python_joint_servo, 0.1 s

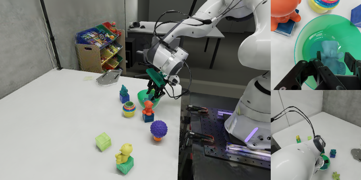R joints -85 57 54 -138 54 205 26, 438 -243 79, 44 5 -90, 66 -69 29, 53. Camera 326 550 640, 21 -81 -54, -97 -26 0
arm.servo_j([-1.484, 0.987, 0.941, -2.406, 0.943, 3.577, 0.462])
arm.gripper.move(0.053)

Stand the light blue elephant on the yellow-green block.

arm.servo_j([-1.416, 1.095, 0.898, -2.326, 0.883, 3.636, 0.504])
